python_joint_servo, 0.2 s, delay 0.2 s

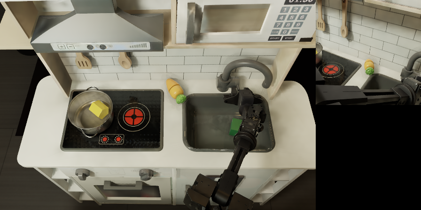R joints -32 19 10 80 24 -94, 430 -195 26, 88 -6 -48, 8 100 0, 24. Camera -5 16 727, 50 2 -86, -4 -100 -5
arm.servo_j([-0.555, 0.326, 0.167, 1.401, 0.420, -1.647])
arm.gripper.move(0.024)

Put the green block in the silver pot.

arm.servo_j([-0.572, 0.257, 0.226, 1.390, 0.449, -1.663])
arm.gripper.move(0.027)
